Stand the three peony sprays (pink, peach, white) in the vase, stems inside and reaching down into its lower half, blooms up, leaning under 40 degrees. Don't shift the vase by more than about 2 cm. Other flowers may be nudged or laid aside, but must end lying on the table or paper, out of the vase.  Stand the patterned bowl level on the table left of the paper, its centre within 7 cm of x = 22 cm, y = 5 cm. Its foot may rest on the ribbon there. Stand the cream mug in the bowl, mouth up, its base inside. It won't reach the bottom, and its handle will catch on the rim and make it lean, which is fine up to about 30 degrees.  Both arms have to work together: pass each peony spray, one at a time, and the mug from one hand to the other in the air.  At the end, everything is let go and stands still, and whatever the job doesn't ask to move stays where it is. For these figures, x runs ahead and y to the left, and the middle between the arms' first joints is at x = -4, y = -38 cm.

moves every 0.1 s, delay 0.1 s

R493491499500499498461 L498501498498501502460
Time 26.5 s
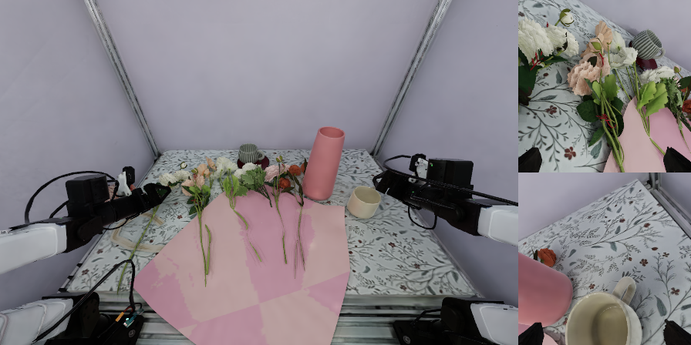C540 R602609360498552586590538480087 L419614356537545581583444493088

R486482497500497496461 L496502496496501504460
R477470496501495494474 L494502494495502506460
R474455497503495492500 L491498495495503508485
R478450499505496491500 L491492497497503508490
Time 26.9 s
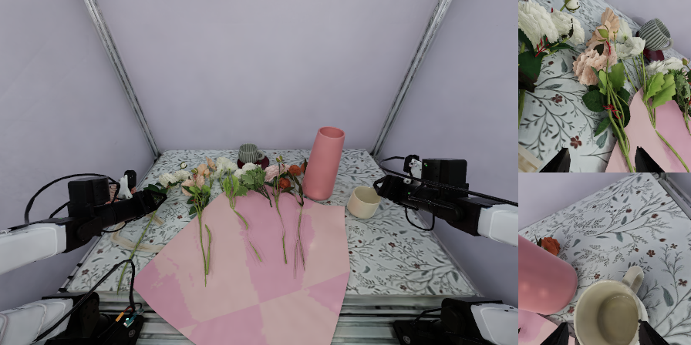C540 R594604358493553584593534486055 L417618353536553577585447497041

R480451497504497490500 L491490498496504509500
R481456495502497489500 L491492496495505510500
R484462495501498490500 L491493495495505510500
R483459495502497490500 L490494493494505511500
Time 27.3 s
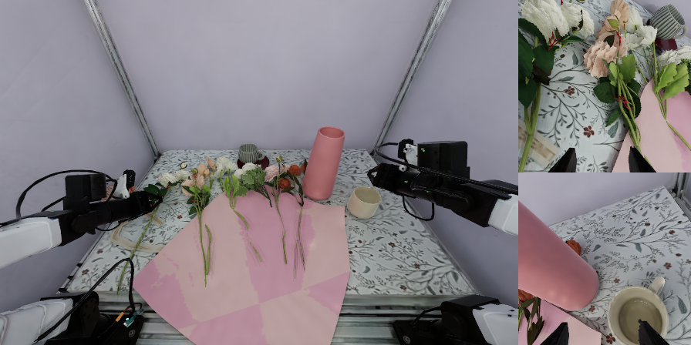C540 R586594358492552585596528492055 L415618352534560573588453497041

R483459494502497489500 L489497491492505512500
R487465495502498491500 L490496493494504511500
R485463495502498490500 L487496493493504512500
R484464496501498490500 L486499491491505513500
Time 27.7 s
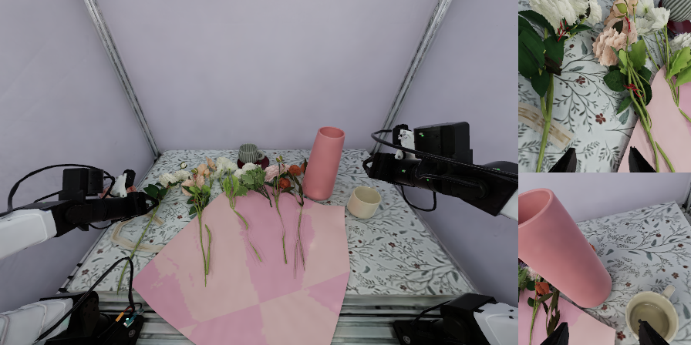C540 R580585356491551585597522497055 L413619349531568566592461497041

R480462495500497489500 L483499490489505515500
R479459495501497489500 L482500489488506516500
R484462495502498489500 L482501487487506516500
R486466495501499489500 L482502485487506516500
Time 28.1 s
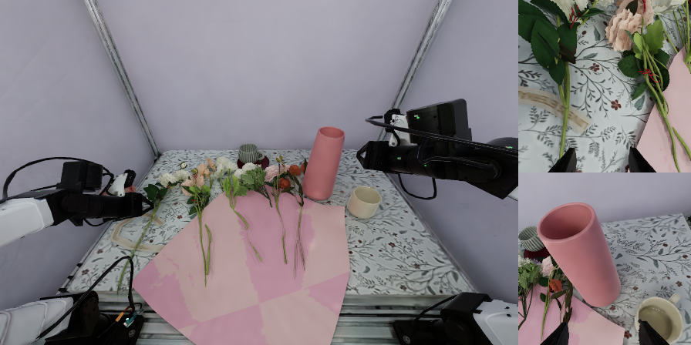C540 R571574355489552585599515504055 L409620346525579557596473496041

R488469495501499490500 L482502485487506516500
R489470495501499491500 L483502486488505515500
R495478496501500493500 L486500490491504512500
R497480497501500493500 L487499491492503510500
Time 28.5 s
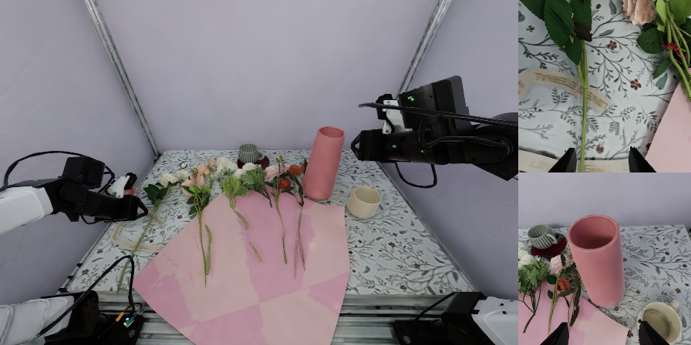C540 R565567353489553584599508508055 L405622342516588545599486494041

R498482498501500493500 L489497493493503509500
R497481498502500494500 L490495495494503508500
R496480498503500495500 L491495496495503508500
R498481498503500496500 L492495497496503507500
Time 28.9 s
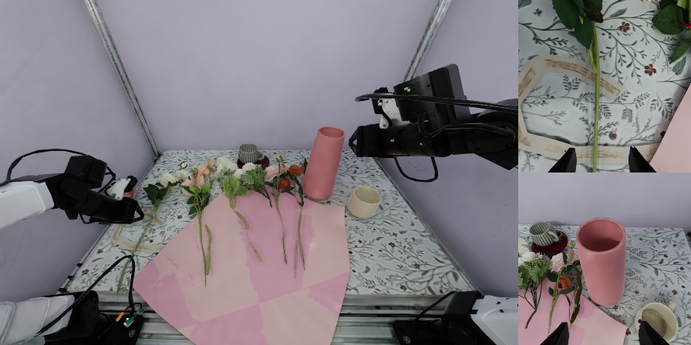C540 R563564353490554584599504509055 L403623340511591539599491493041

R498481499503500496500 L493495497496503507500
R499483500503501497500 L493495499497502506500
R498483500503501497500 L493494499497502506500
R498483499503501497500 L493494499497502506500
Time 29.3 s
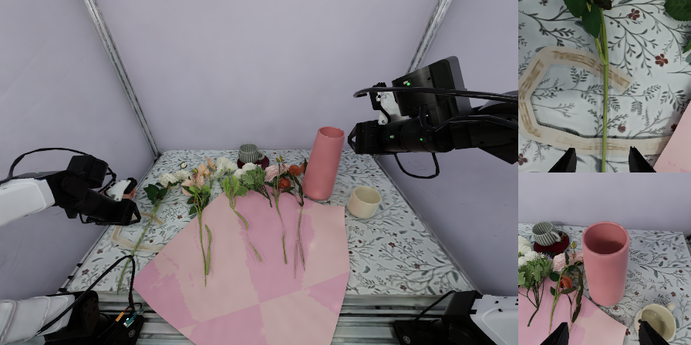C540 R562562352490554584599502510055 L401623338507593535600496492041

R498483500503501497500 L494494499497503505500
R500485500503501498500 L496493500498503504500
R502487500503501498500 L498493501499502503500
R504489500502501498500 L499492502
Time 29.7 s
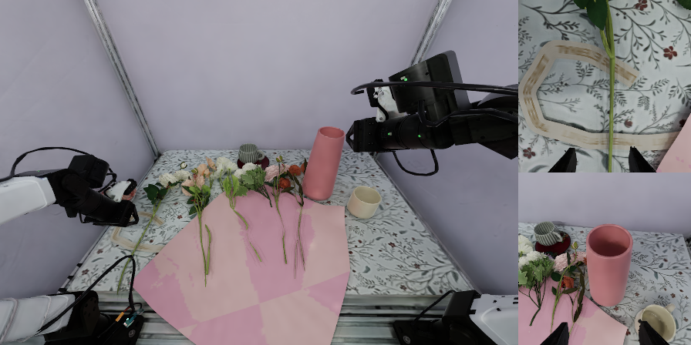C540 R560561352490554584599501511055 L399624337504595532600499491041

R503488500503501498500 L499492503
R503488501503501499500 L500492504
R503488501503501499500 L500493504
R502489501503501499500 L500497502
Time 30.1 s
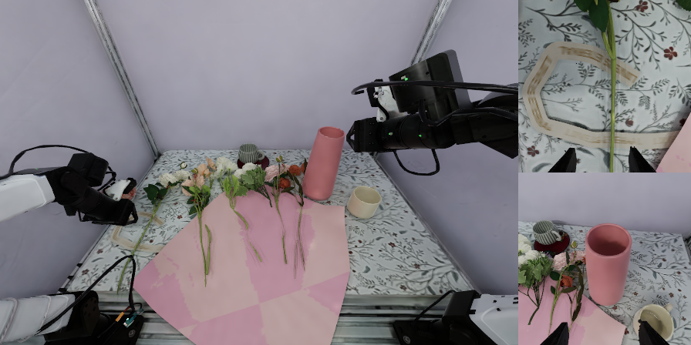C540 R561559352491553584599500511055 L399622338503594533600500490041

R502493501 L500500499
R501498500
hold
hold
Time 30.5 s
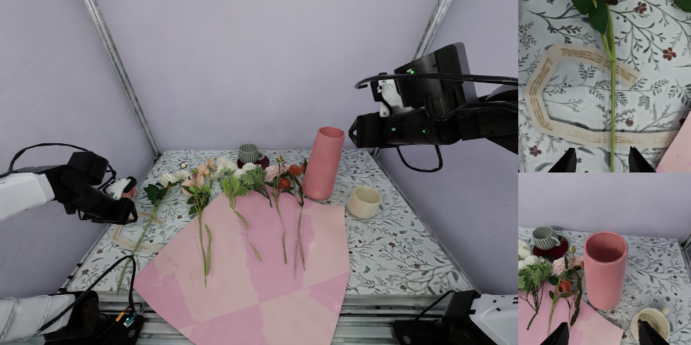C540 R561557352492551585599499510055 L399622338503595532599500490041

hold
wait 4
L502509505500500500495
L504517510500500500495
L506526515
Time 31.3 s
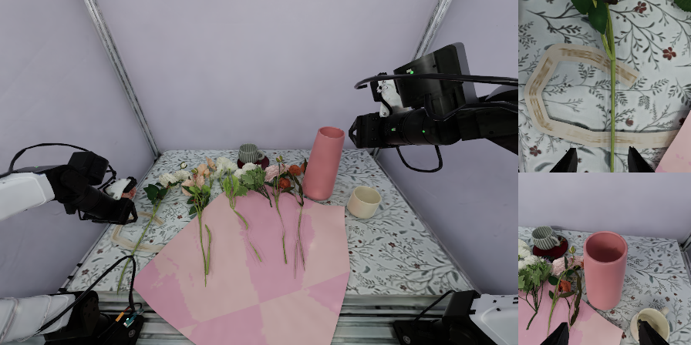C540 R561557352492551585599499510055 L400623339504595532599500488036

L506533517
L505535516
L504532516502497499500
L502522512503497499500
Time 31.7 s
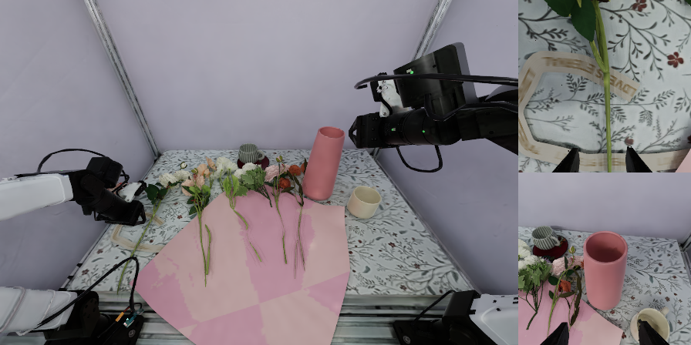C540 R561557352492551585599499510055 L402633343504595530599500487036

L502519510503497499500
L501517508502497499500
L501518506501497500500
L501519503
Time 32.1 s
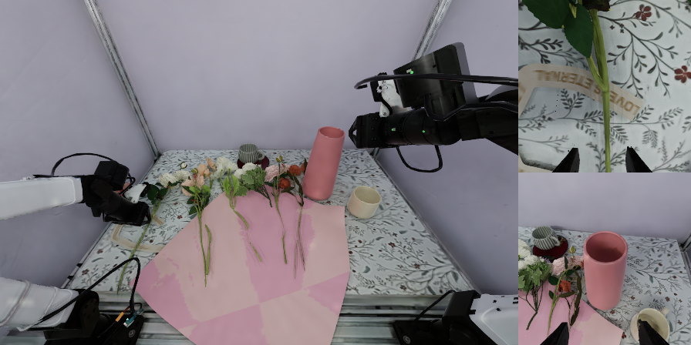C540 R561557352492551585599499510055 L402636346504595532599500488036

L501517501
L500516500
L500515499
L500515499
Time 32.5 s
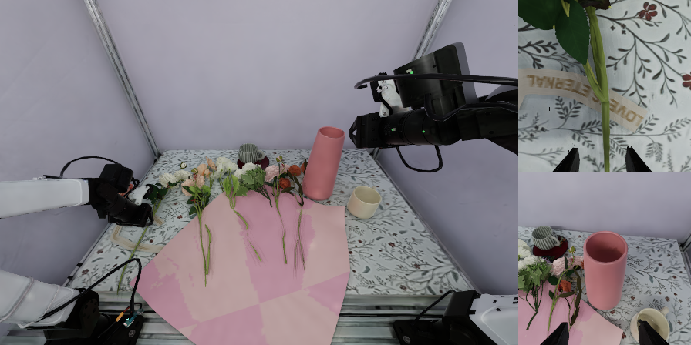C540 R561557352492551585599499510055 L402639347503595532599501488036

L500515499
L500515498
L500513497
L500510497
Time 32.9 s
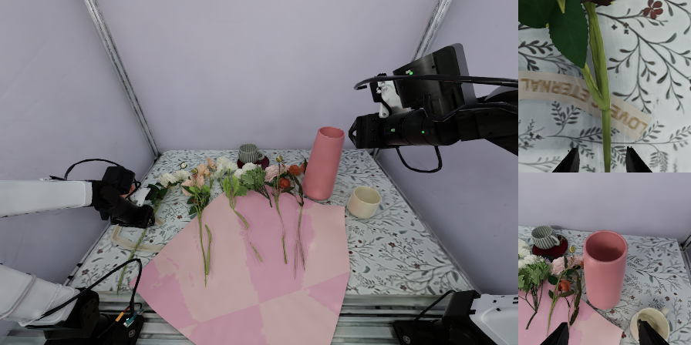C540 R561558352492552585599499510055 L402641347503595532599501488036

L500507497
L500507496
L500507496
L500507496
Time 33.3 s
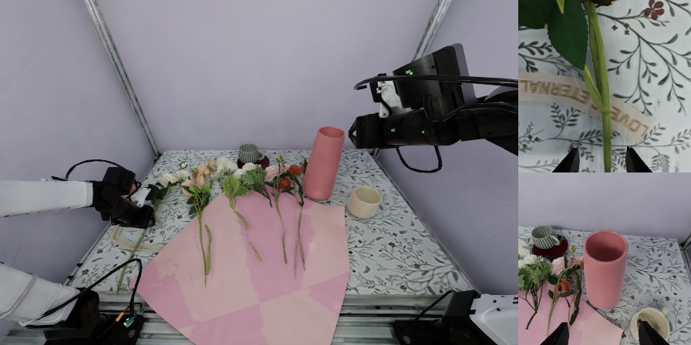C540 R561558352492552585599499510055 L402641348503594533599501489036

L500507496
L500505497
L500502499
hold
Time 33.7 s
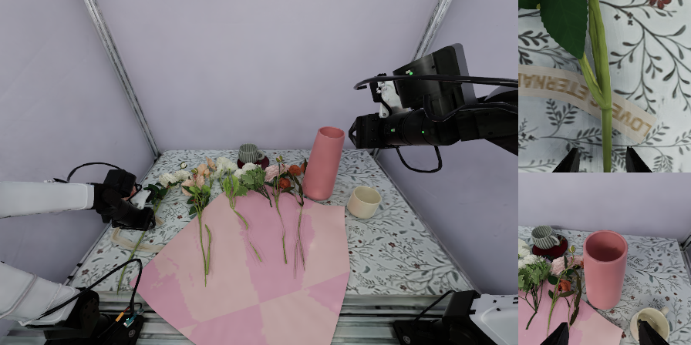C540 R561558352492552585599499510055 L402643346503595532600500490036

hold
hold
hold
L500500499500500500464
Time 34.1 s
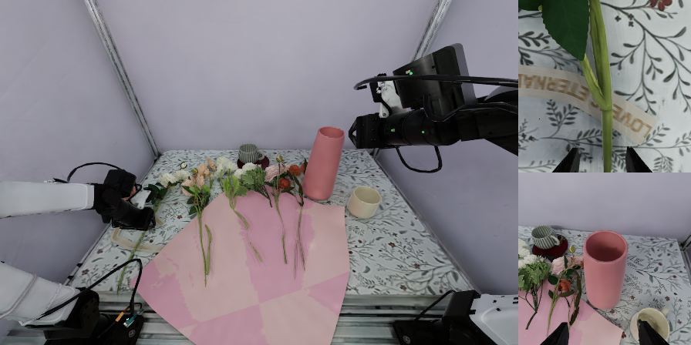C540 R561558352492552585599499510055 L402643347503595532600500491036

L500500499500500500464
L500500499500500500480
hold
hold
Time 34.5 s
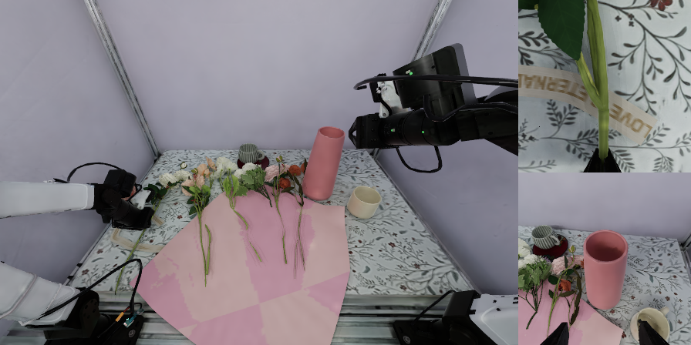C540 R561558352492552585599499510055 L402643347503595532600500491002

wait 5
L501490501504501499499
L502480503508501498499
L504465505513501496499
L505453510518501495499
L506455510517501495499
L511458509516502493499
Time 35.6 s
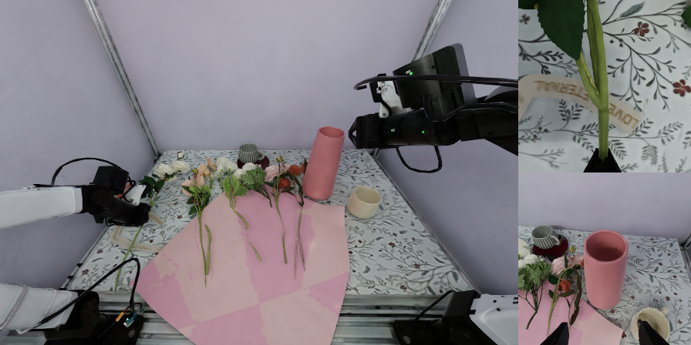C540 R561558352492552585599499510055 L403632348505588547599500490002

L517460508515503492499
L518462508515503492499
R498498501501498501500 L526460510516505491499
R496497501502497502500 L532460512516506490499
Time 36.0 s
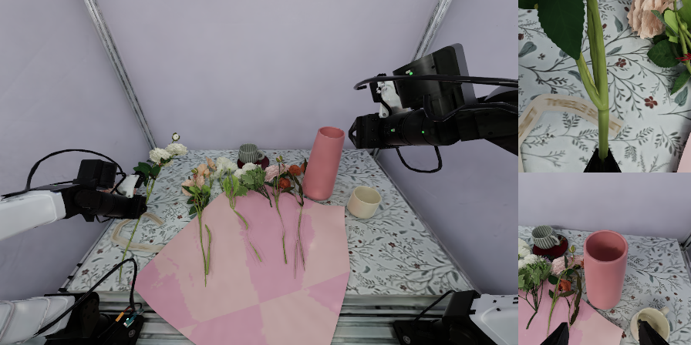C540 R561558352492552585599499511055 L407621349510581558599497488002

R495496502503495502500 L537460514516507489499
R493491503505493503500 L539459517517507488499
R492486503507491504500 L541457519519507488499
R491481502509489506500 L542455521520507488499
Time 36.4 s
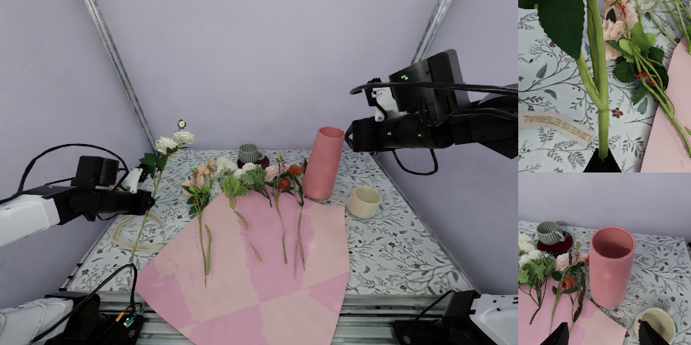C540 R558560352485552584598500518055 L419614351522572566597490479002

R494481502508492505500 L533461519517505490499
R494480504509491506500 L532460519517504489499
R492480504509490506500 L533458519517504489499
R491481505510489506500 L540453520519506488499
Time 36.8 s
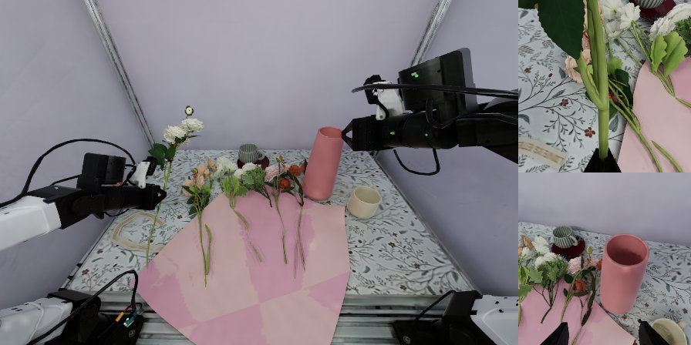C540 R556558353477548584597503525055 L428609353530565570595485473002

R493481504509491505500 L532457519517505490499
R491479503510490506500 L531455520518504490499
R490477504510489506500 L532453521518504489499
R490477504511488507500 L540449522520505488499
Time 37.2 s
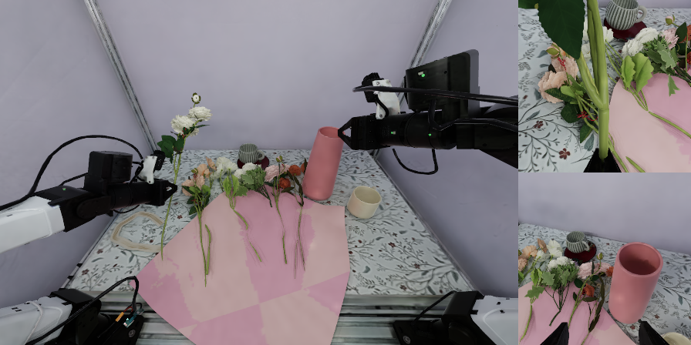C540 R553557353467544584594505534055 L437603355539556573592481465002

R492478503510490506500 L532452521518504490499
R491478502510489506500 L532447522520503489499
R491477502511488506500 L533442523521503488499
R490476503511487507500 L540438523523505487499
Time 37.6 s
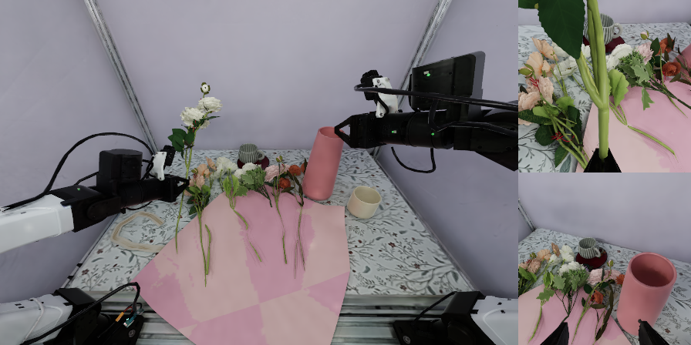C540 R551555354458539582590507542055 L447599357547547575588479458002

R492478502510490506500 L533443520520504488499
R491476501511489506500 L533442520520504488499
R490476501511488506500 L534441519521504487499
R490476502512487506500 L542439519522506486499
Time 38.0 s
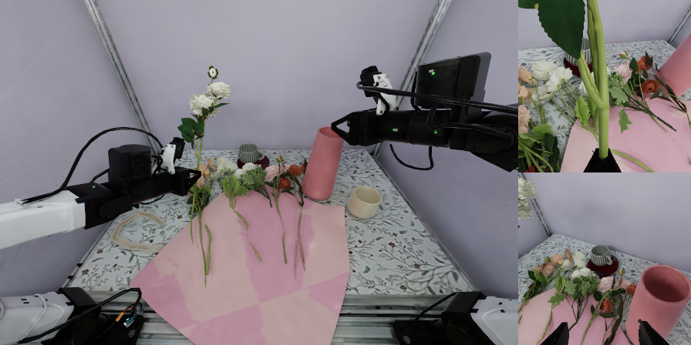C540 R548553355449533579585509551055 L457592360554536576584478451002

R492478501510490505500 L534444516520505488499
R490478501511489506500 L534444515520506488499
R489479501511488506500 L536442515521507488499
R489480503511487506500 L543440515522509487499
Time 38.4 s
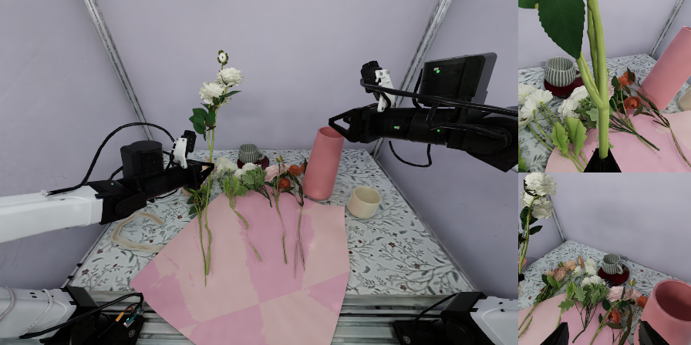C540 R545550355440526576580510560055 L467587362561525575579478443002

R492481503510490505500 L536447512519508489499
R490481503510489505500 L537447509520509489499
R489483503510488505500 L539445508521510490499
R488483503511487505500 L547443508522513490499
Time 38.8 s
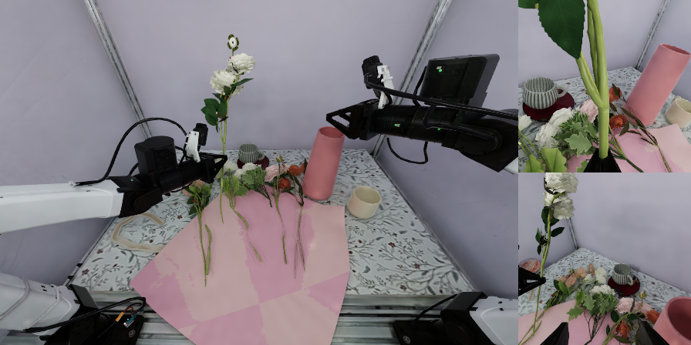C540 R543547356432519571573510568055 L478582365568515572573478436002

R491486503509489504500 L537450506520511491499
R491485502509489504500 L536450504520511491499
R491482502510488505500 L537450503520511491499
R490481503511487506500 L545447504522513490499
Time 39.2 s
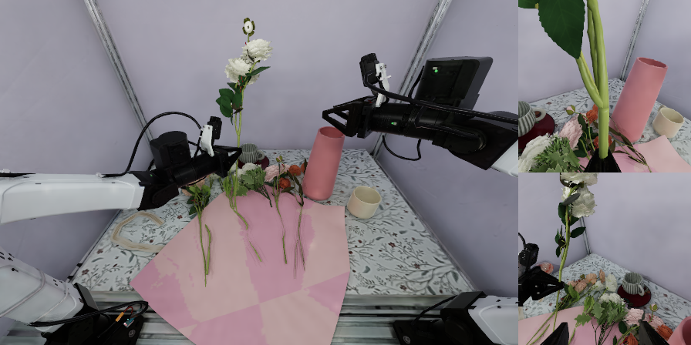C540 R540545357424513564565510575055 L489577367575506566566482427002

R486480504512485506500 L549447504522514490499
R483480503512484507500 L548449503523515490499
R485480502511486506500 L537453501520512491499
R483477503512487507500 L534454500520511491499
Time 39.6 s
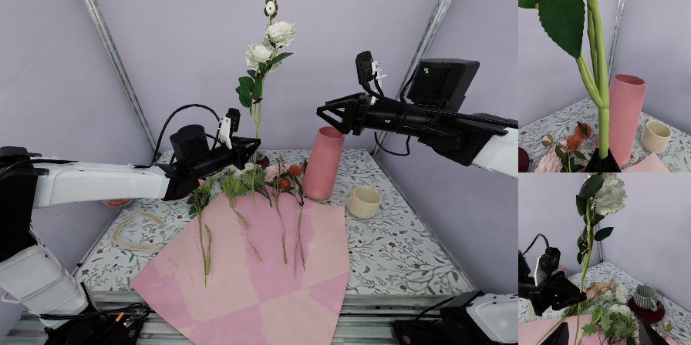C540 R535545358416506554555508583055 L503571369583495556555488417002

R480473504512487507500 L532455498519511491499
R475471507512488507500 L530457499518510492499
R471469509511490507500 L526461498516509492499
R471469508510493506500 L515468497513506494499
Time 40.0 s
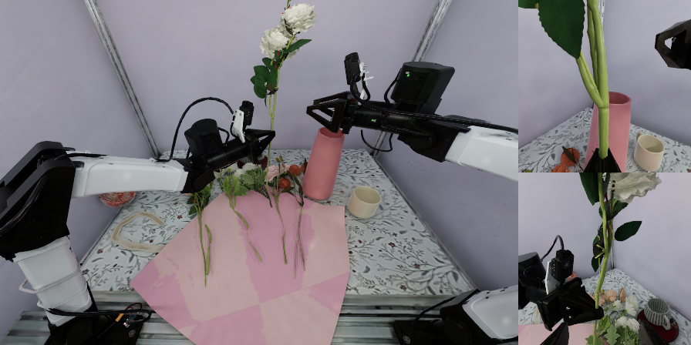C540 R527544363411500545545505589055 L513566370587486547546494412002

R470470506508495506500 L507471497511504494499
R474471506507497505500 L503473497510502495499
R477474509506499504500 L502474498509501495499
R480477511505500504500 L501474499509501495499
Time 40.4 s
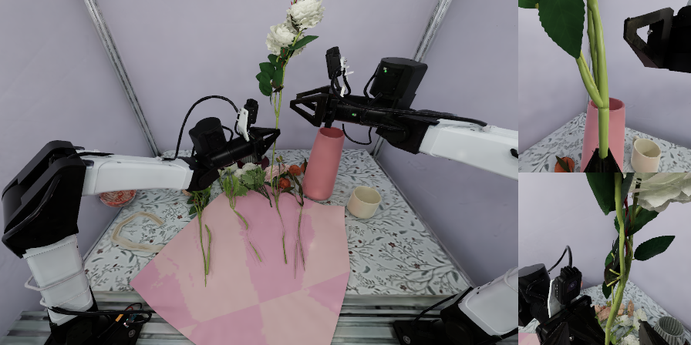C540 R519541364408498540540504592055 L514565370588485545545495411002

R482480511504501503500 L501475499509501495499
R489483508504502503500 L501477499508501495499
R491483508503502503500 L500485499505500497499
R492483507503502503500 L500495500
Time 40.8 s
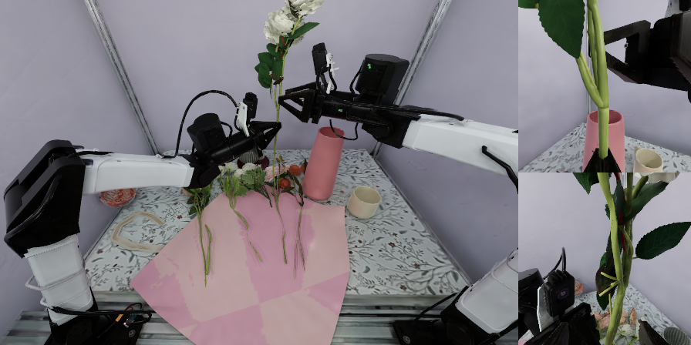C540 R513540367408497539539503592055 L514558369588478543544500410002

R492482507504502503500 L500502501
R492484507503502502500 L500504501
R493485506503502502500 L500504501
R494484506503502502500 L500503501
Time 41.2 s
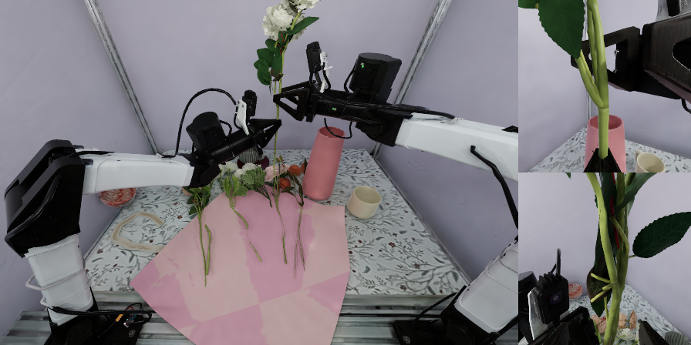C540 R510539368408496540539503592055 L514558369588477543544500410002

R494486506502502502500 L500503501
R493487506502502501500 L500503501
R495488506 L500503501
R497489504 L501503500
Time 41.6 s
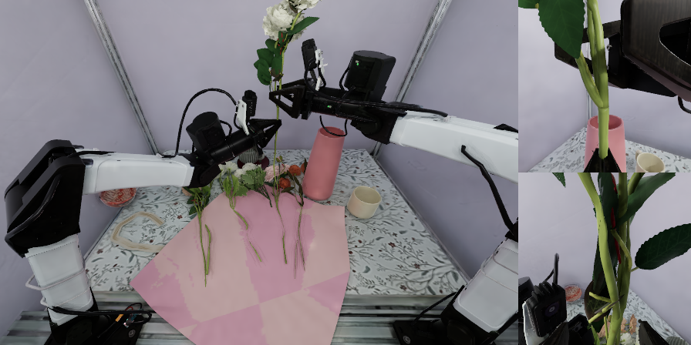C540 R508538369408495540540502592055 L514558369588477543544500410002

R500489503 L501503500
R501489502502502502500 L500503500
R501488502502501502500 L500503500
R501488502502501502500 L500503500
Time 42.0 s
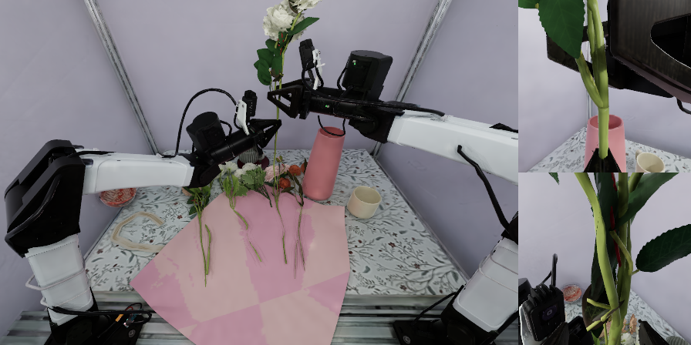C540 R508538370409495540540502592055 L514558369588478543544500410002

R501488502502501502500 L500502500
R501492501
R501497501
hold
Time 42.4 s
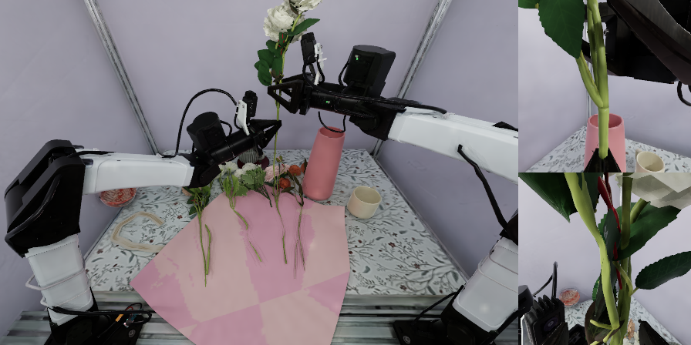C540 R508535370409493541541501591055 L514559369588478543544500410002

hold
hold
R501501503500500500460
R502501506500500500460
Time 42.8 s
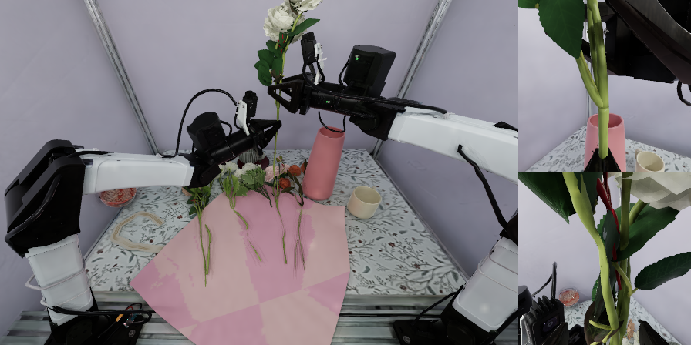C540 R508535370409493541541501591042 L514559369588478543544500410002

R502500506500500500460
R502499503500499500483
R501499499501499499488
R501499498503499499491
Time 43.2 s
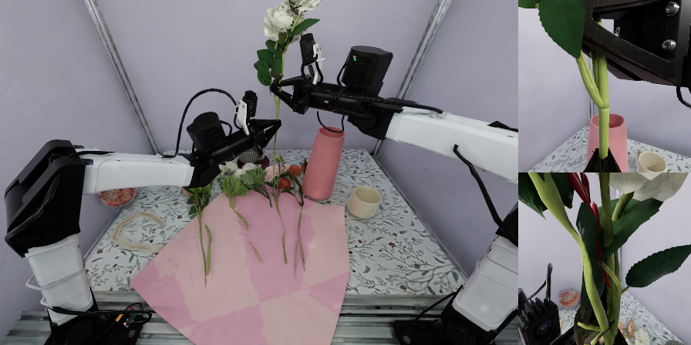C540 R508536371410494542542504591009 L514558370587478544545500411002

R501499498503499499491
R501499498503499499491
R501499498503499499491
R501499498503499499491
R501499499503499499491
R501499498503499499492
R501499498503499499492
R501499499
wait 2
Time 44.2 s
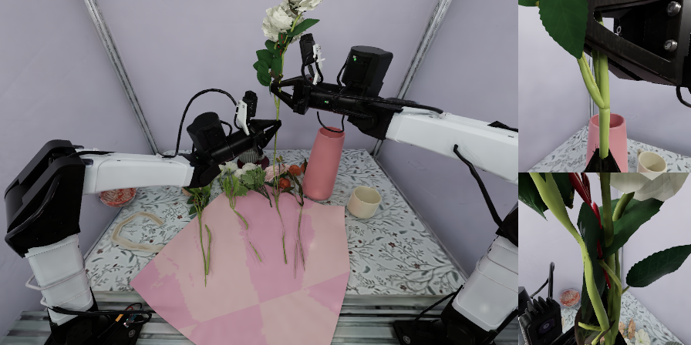C540 R507536371409494541540503591009 L514559370587478544545501411002

R501499501
R501499501
R502498501
R502498501
R502498501
R502498501
R501498501
R502499501
R502498501
R501499501
hold
R501498501
